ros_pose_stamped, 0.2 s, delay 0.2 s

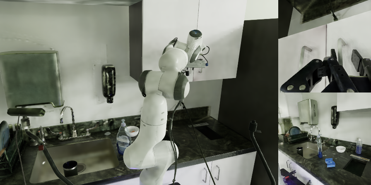R 440 -517 569, 60 -40 -69, 56 83 1, 33. Camera -717 366 818, 88 -38 -29, -39 -92 0
pose: {position: {x: 0.4396, y: -0.5174, z: 0.5695}, orientation: {x: 0.271, y: 0.879, z: -0.112, w: 0.377}}
gripper: {position: 0.0334}

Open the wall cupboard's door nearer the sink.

pose: {position: {x: 0.4445, y: -0.5270, z: 0.5716}, orientation: {x: 0.270, y: 0.877, z: -0.119, w: 0.379}}
gripper: {position: 0.0000}
